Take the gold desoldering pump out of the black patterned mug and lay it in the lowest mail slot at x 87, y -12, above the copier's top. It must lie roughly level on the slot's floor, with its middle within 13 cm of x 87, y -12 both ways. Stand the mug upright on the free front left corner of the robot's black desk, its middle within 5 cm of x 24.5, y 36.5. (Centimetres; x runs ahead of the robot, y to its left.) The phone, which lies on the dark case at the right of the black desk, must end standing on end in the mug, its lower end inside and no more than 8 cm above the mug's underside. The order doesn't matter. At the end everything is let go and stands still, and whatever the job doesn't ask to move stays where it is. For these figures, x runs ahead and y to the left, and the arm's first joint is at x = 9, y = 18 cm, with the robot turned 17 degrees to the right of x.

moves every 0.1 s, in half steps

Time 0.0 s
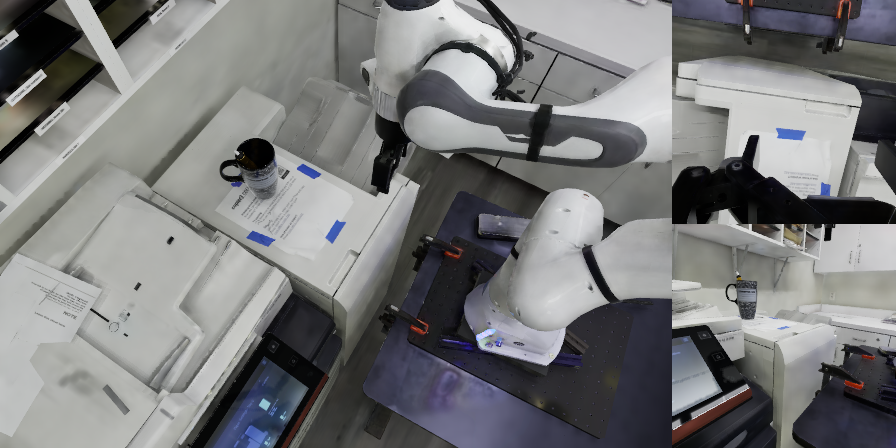C564 R525686364502599488460490409088e625608308

R479502507500512500460
R460506513502524498460
R435508522502536498460
R416510526502544498467
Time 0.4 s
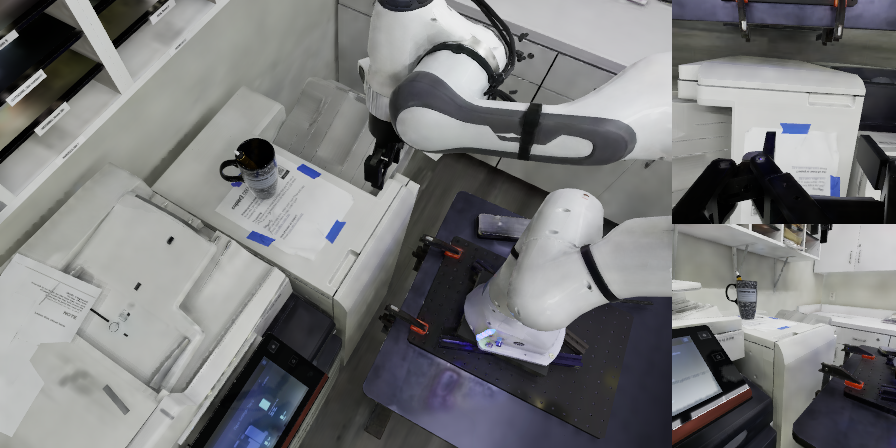C564 R521687366501599489450491414060e622607310

R406512531502548498477
R401512536502552496486
R399512538502554496500
R396512540502556496500
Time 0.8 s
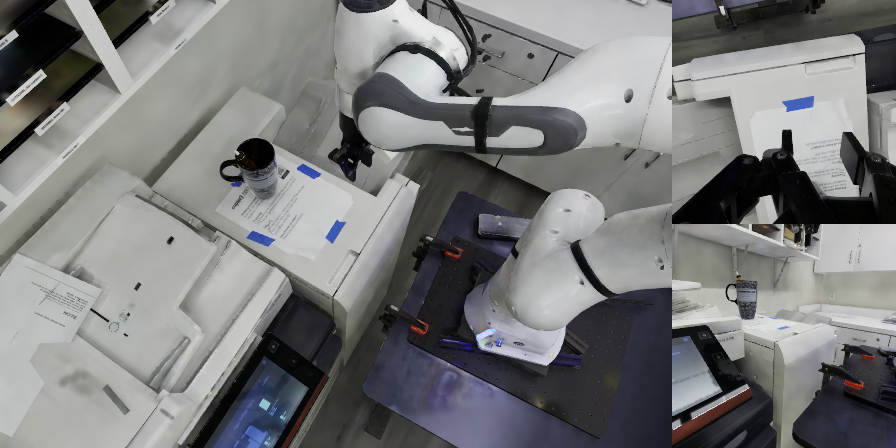C564 R509689369500600491431494428041e610602314

R396512540502556496500
R396512540502556498500
R397512538502556498500
R395512537502556498500
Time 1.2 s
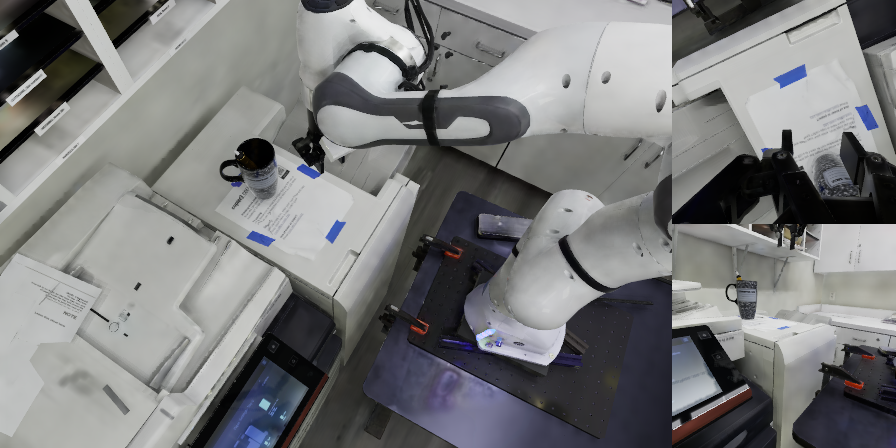C564 R495691374500600494414496449041e598600319

R395510537502556498500
R395510537502556498500
R394512539502556498500
R396512540504556499500
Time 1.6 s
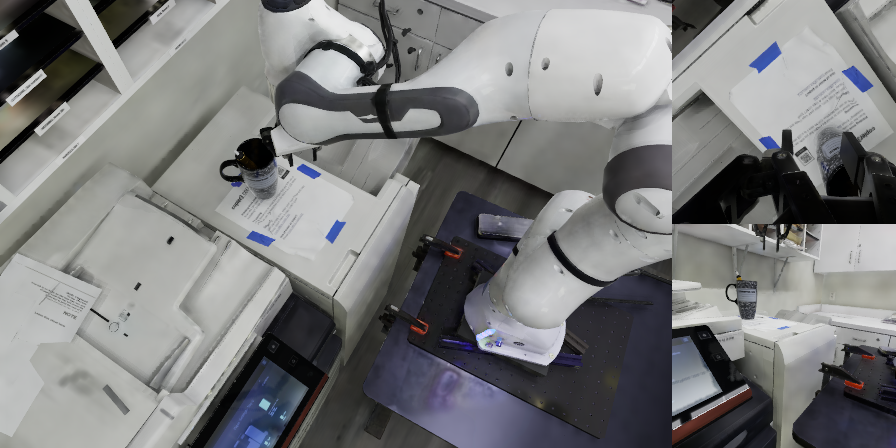C564 R482693378499600495403497474041e586600325

R396514542504556499500
R398514544506556497500
R425510537504540497500
R431508538504536497500
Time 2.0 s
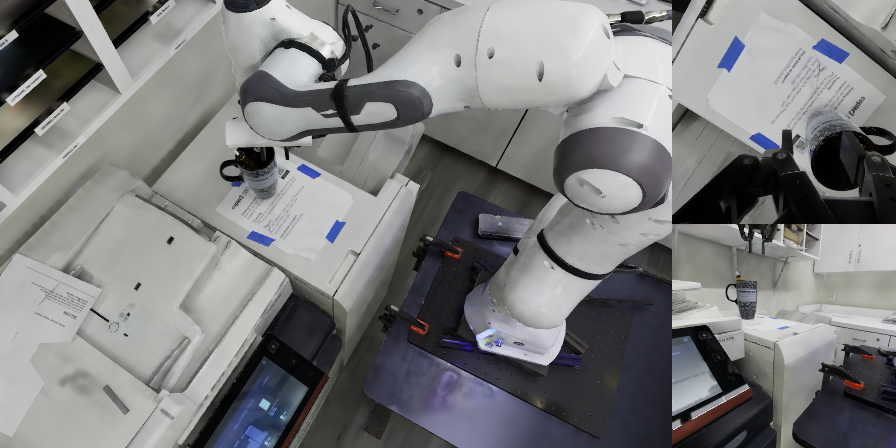C564 R469695382498600496400498498041e575601331

R437506535504534497500
R440504533506534497500
R455502525506524497500
R461502521504520497500
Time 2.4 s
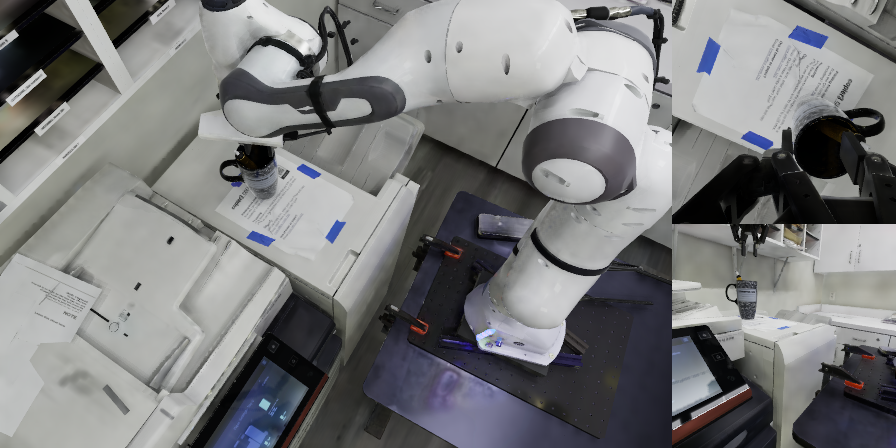C564 R461696385498600498401499513041e569603335

R467502520504518497500
R470500518504518497500
R474500515504516497500
R476500513502514496500
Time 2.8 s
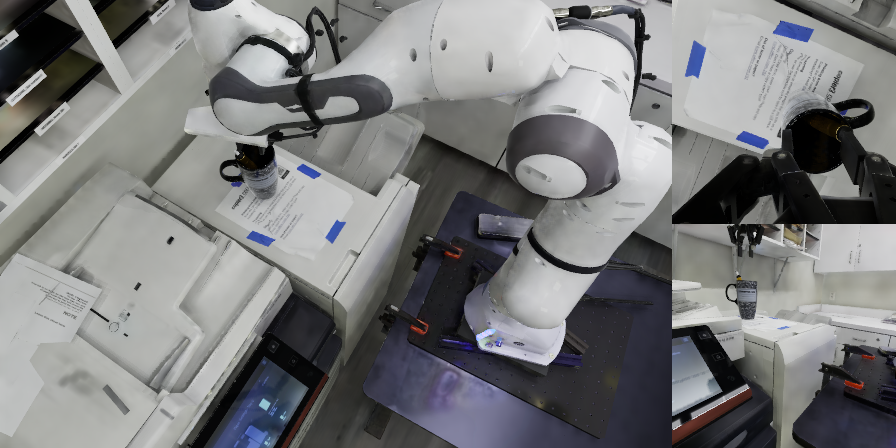C564 R457696387498600499402498520041e565605337

R478500511503514494500
R480500512503514494500
R483500510503512494500
R489500507503508494500
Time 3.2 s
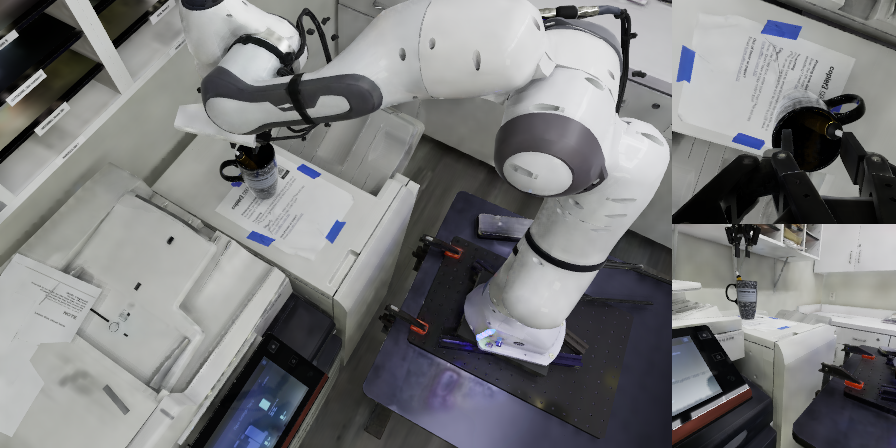C564 R454697388498600499403498526041e563606338

R495498505503506494500
R500498502503504494500
R504496502503502494500
R504496500501502494500
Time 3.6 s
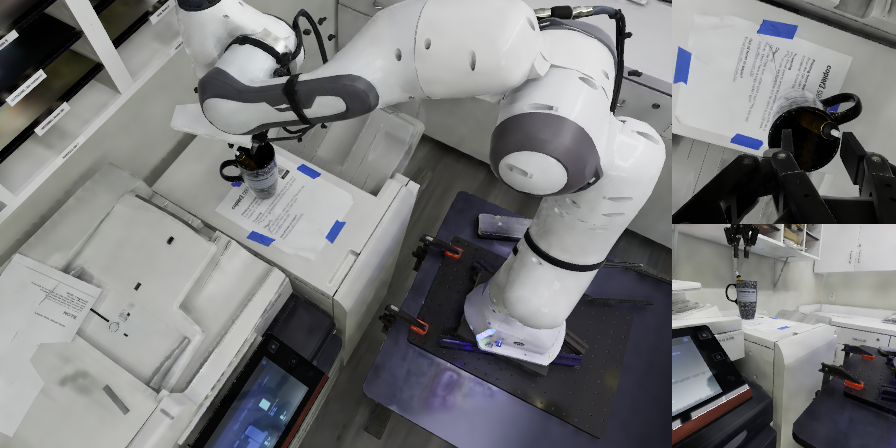C564 R453697388498600499404498527041e562606339

R506496503501502494500
R502496502
R500498502
R500500500
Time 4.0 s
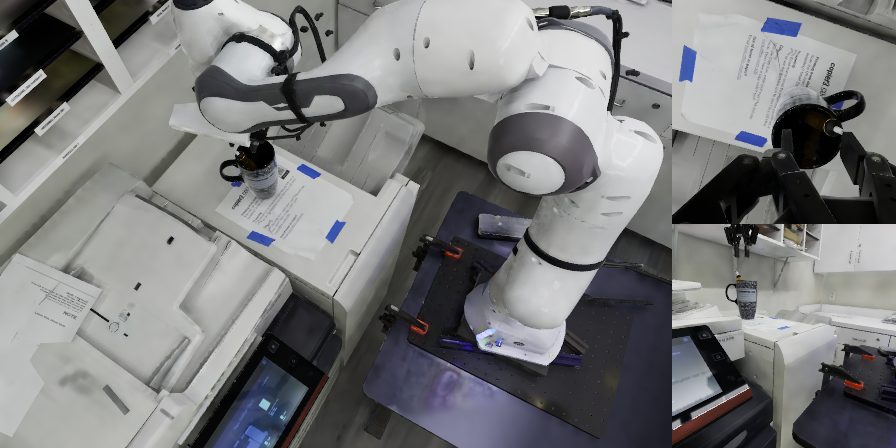C564 R453696388500600500404500528041e561607339

hold
hold
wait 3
R498506504500512500500
R495510505500524500500
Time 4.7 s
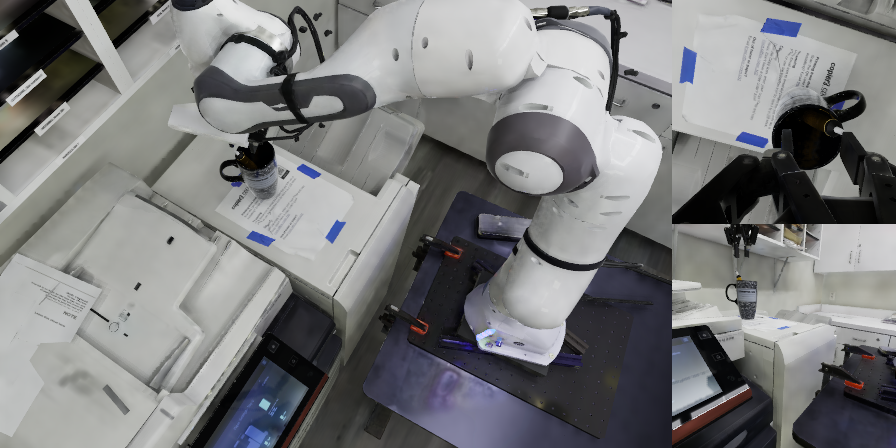C564 R453697388500600500405501531041e561607339

R493516511500536500500
R488520513500544500500
R486524516502550502500
R483526520502552502500
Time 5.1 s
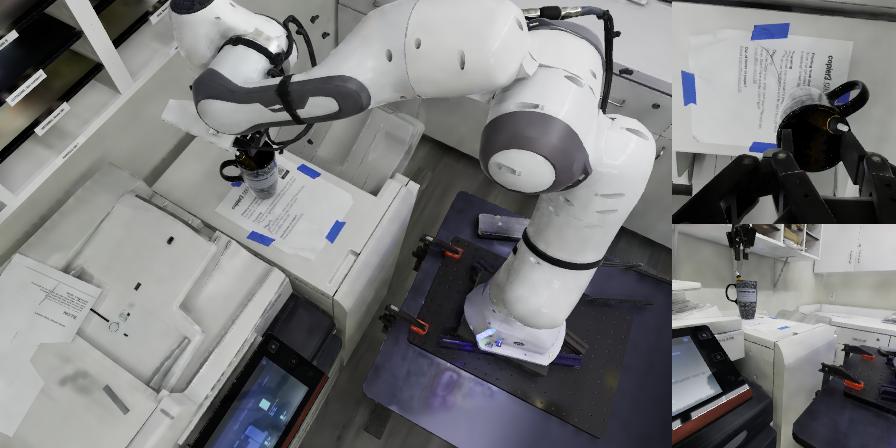C564 R453699389502600499414502551041e559608340

R479526522502554502500
R475526521503554504500
R473526521503556504500
R473526519503556504500
